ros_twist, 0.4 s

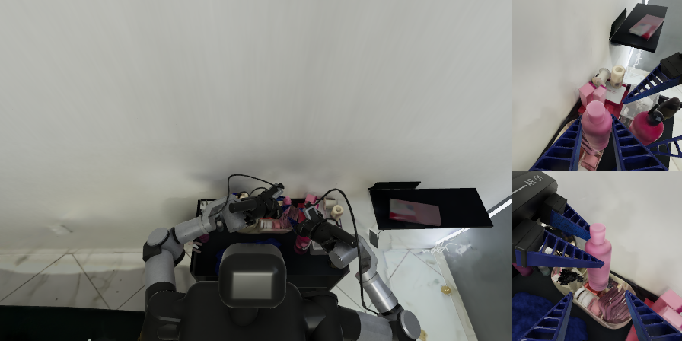R 416 -199 308, 72 56 -42, 61 -79 0, 62. L 458 -168 328, 42 -79 -45, -88 -47 0, 35. Camera -113 -26 1412, 56 -1 -83, 0 -100 1

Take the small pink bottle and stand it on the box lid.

right_twist: {linear: {x: 0.018, y: 0.013, z: -0.011}, angular: {x: 0.00, y: 0.00, z: 0.00}}
right_gripper: {position: 0.064}
left_twist: {linear: {x: 0.001, y: 0.001, z: 0.000}, angular: {x: 0.00, y: 0.00, z: 0.00}}
left_gripper: {position: 0.028}
